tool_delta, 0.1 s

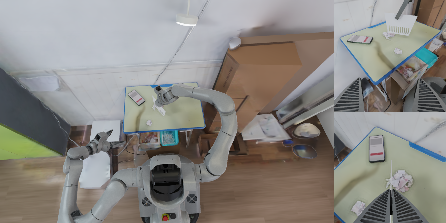R -98 1178 706, -29 89 36, 81 3 58, 1. L -366 1176 437, 46 67 58, 78 0 -62, 119. Camera 1327, -2 88 47, 100 2 0

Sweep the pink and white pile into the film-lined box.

R504525502495500494499 L500500500
